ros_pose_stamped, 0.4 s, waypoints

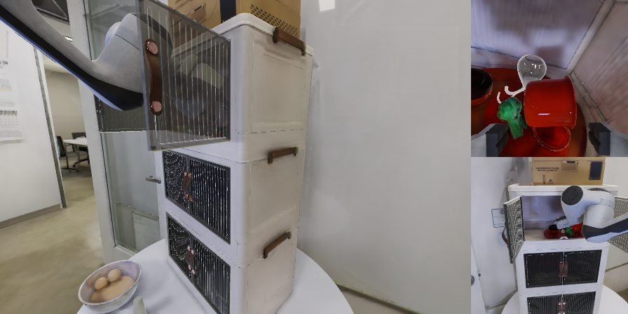R 559 -58 646, 57 -61 -55, -51 -79 35, 76. Camera 82 -322 629, 90 40 -20, 41 -91 1
pose: {position: {x: 0.5587, y: -0.0584, z: 0.6457}, orientation: {x: 0.863, y: -0.171, z: 0.386, w: 0.277}}
gripper: {position: 0.0756}

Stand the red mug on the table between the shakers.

pose: {position: {x: 0.5634, y: -0.0577, z: 0.6430}, orientation: {x: 0.865, y: -0.171, z: 0.384, w: 0.274}}
gripper: {position: 0.0780}
